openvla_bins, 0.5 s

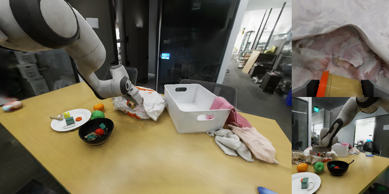R -96 39 808, 23 72 66, 74 32 -60, 58. Camera 477, 0 -89 -45

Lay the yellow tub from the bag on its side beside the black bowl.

130 145 73 127 141 134 182
